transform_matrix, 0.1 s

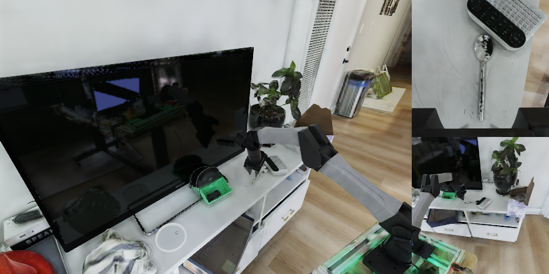R 535 53 63, 18 -41 -89, -90 -44 3, 30. Camera -40 620 734, 76 -40 -51, -47 -88 0
matrix: 0.403 -0.898 0.177 0.535 -0.797 -0.440 -0.415 0.053 0.450 0.026 -0.893 0.063; gripper: 0.030

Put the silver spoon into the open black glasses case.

matrix: 0.375 -0.912 0.165 0.538 -0.810 -0.409 -0.421 0.044 0.451 0.024 -0.892 0.023; gripper: 0.029
